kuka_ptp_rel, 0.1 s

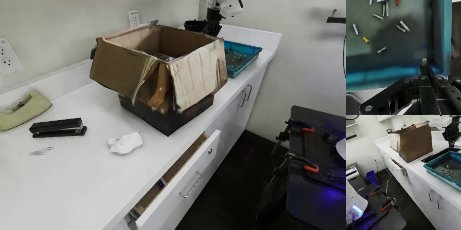R joints -11 34 -18 -82 14 117 -13, 656 -299 126, 3 1 -100, 35 94 2, 5. Camera 398 623 439, 35 -68 -64, -89 -45 -1

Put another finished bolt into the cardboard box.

PTP_REL {A1 1.56, A2 -2.32, A3 0.16, A4 -0.51, A5 -1.16, A6 -1.64, A7 2.14}
GRIP(0.4)
